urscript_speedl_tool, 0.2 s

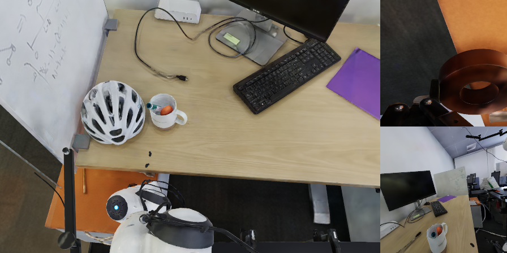R -139 1178 320, 17 91 37, -91 0 41, 74. Camera 965, 1 89 46, 100 -1 0

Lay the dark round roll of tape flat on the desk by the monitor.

speedl(in_tool([-0.017, -0.007, -0.087, 0.03, 0.00, 0.00]), a=5)
rq_move(155)
